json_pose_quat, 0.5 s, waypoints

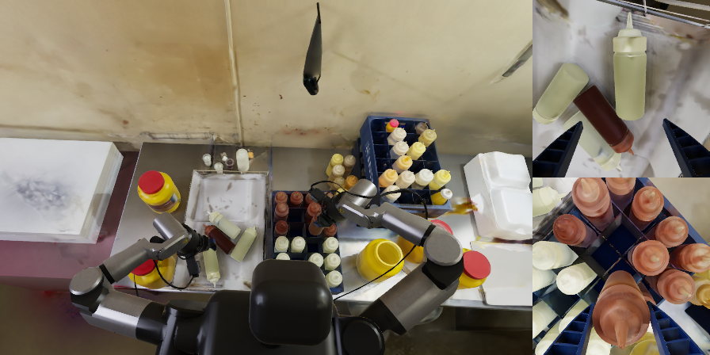R 406 -194 278, 16 21 -96, 75 -66 -1, 55. L 282 269 164, 1 -20 -98, -29 94 -19, 85. Camera 4 28 1359, 47 0 -88, 4 -100 2
{"right": {"position": [0.406, -0.194, 0.278], "rotation": [0.061, -0.902, -0.410, -0.118], "gripper": 0.055}, "left": {"position": [0.282, 0.269, 0.164], "rotation": [0.012, 0.148, -0.984, 0.097], "gripper": 0.085}}

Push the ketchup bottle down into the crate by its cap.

{"right": {"position": [0.404, -0.193, 0.221], "rotation": [0.059, -0.902, -0.410, -0.122], "gripper": 0.015}, "left": {"position": [0.281, 0.262, 0.073], "rotation": [0.005, 0.148, -0.988, 0.053], "gripper": 0.086}}
